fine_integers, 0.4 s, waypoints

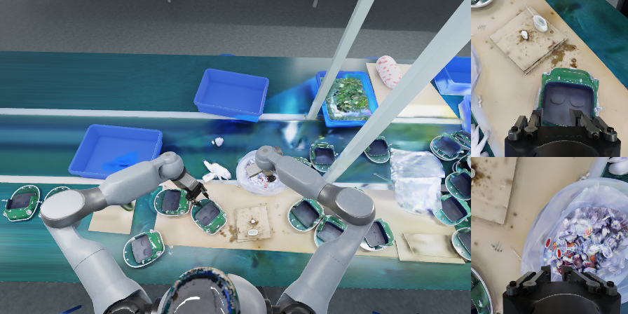R 558 -219 109, 13 -16 -98, 92 40 6, 16. L 424 85 127, -18 -36 -91, -80 59 -7, 42. Camera 77 -50 1233, 47 0 -88, 2 -100 1
55755,-21947,10866,16193,24531,-942,1625,42420,8466,12712,12331,-24983,3542,4199

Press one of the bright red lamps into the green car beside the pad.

56323,-21671,9530,15827,24641,-1416,1604,43133,7005,12239,11861,-25478,2835,4232
